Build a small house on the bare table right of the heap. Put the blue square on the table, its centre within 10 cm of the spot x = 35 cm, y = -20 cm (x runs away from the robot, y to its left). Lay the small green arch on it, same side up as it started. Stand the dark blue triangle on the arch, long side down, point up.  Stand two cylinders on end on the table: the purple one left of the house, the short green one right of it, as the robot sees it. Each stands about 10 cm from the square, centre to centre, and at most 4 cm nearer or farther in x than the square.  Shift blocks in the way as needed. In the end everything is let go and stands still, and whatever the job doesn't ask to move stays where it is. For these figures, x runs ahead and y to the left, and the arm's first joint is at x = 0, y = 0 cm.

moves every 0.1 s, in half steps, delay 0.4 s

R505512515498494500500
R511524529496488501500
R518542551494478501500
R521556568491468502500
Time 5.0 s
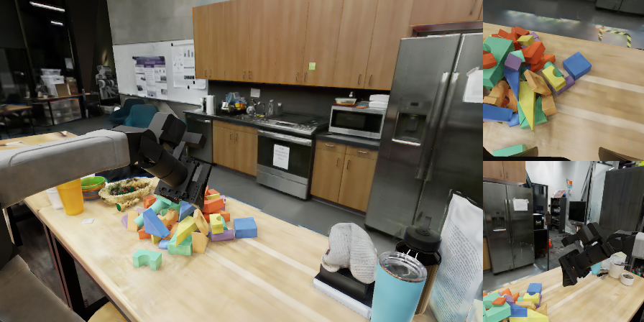C519 R467582401531567568590501457073

R524560574491464502500
R523556576494460501500
R518540565498464500500
R518538565498462498500
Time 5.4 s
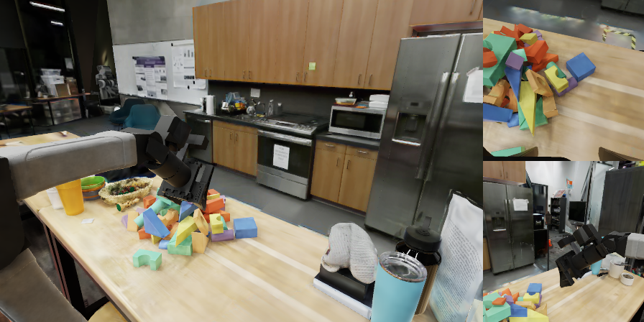C519 R468585405527568568593501463073

R519544565498460498500
R517538557498466500500
R518550555496464499500
R516552554494464501500
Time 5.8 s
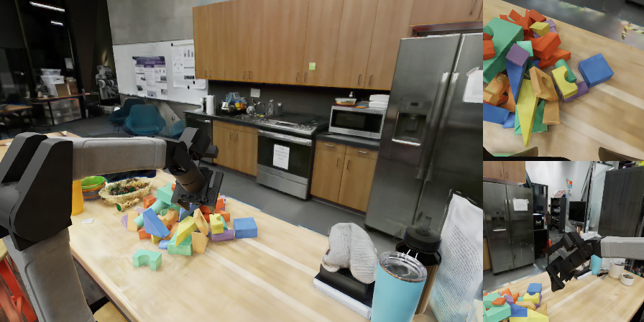C519 R471594415514572568598501479073

R516548552494466501500
R514552544493470503500
R509552528491474504500
R506548522491476504500
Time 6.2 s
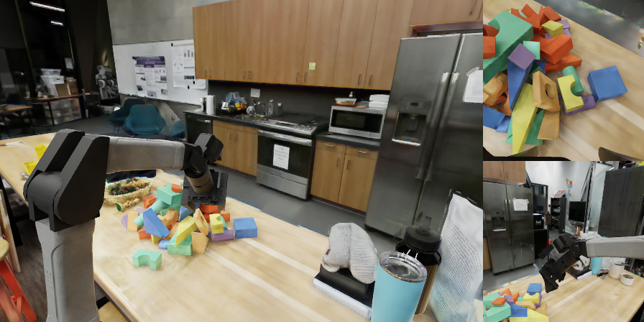C519 R474600425504573568600499496073

R503546515491480504500
R499538506491486506500
R498536502491488506500
R500536500491490506500
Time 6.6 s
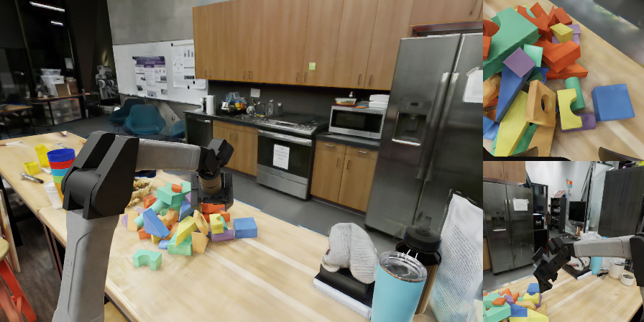C519 R478605434495573568600498510073

R500536502491490506500
R500540500490492508500
R500540500488492508500
R500540500488492508500
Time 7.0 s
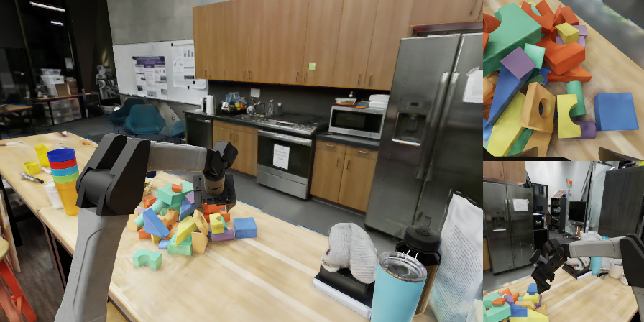C519 R478607437491573567599497517073

R499536496491494506500
R496532491491496506500
R495530487490496508500
R495530487490498508500
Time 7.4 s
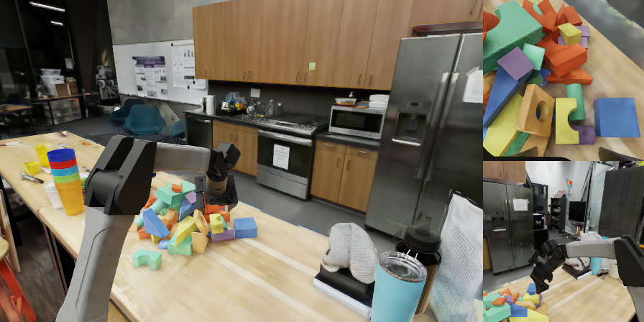C519 R479609439488574567598497520073

R495530487490498508500
R496530489490498508500
R496526489493500507500
R498516491495500505500
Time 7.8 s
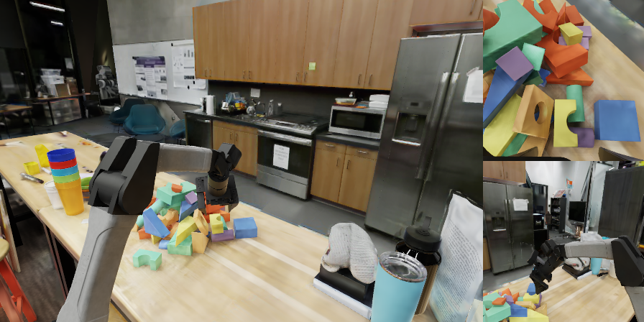C519 R480609440487574566597497522073

R497506495
R496502497
hold
hold
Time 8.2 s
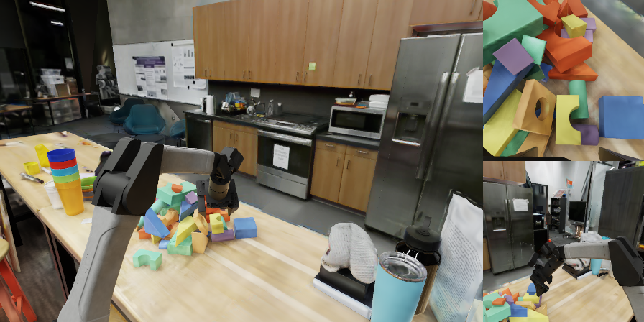C519 R479613439485576563597500523073

R498516508498500500479
R496532518496500499479
R495544524496500499490
R501546527496502497509
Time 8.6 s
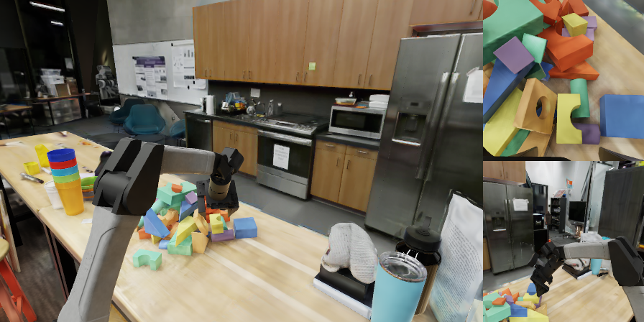C519 R479613439484576563597501523073

R500534529
R502520531504502493500
R505512527506502493500
R505516524503504495500
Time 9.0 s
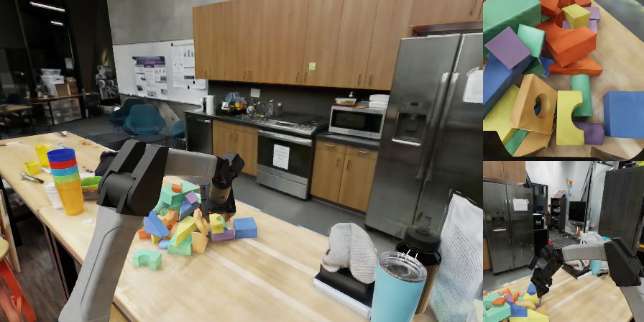C519 R479618439482578561597504523053

R504518519503504495500
R503522517501504494500
R501522516
R499522514
